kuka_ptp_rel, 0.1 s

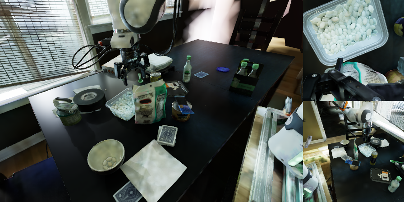R joints -17 21 27 -116 -18 133 -141, 586 78 166, -1 -7 -100, -29 -95 7, 88. Camera 185 486 467, 50 -64 -58, -80 -59 -3

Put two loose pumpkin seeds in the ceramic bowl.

PTP_REL {A1 -0.16, A2 0.93, A3 0.32, A4 0.38, A5 0.00, A6 0.30, A7 -2.16}
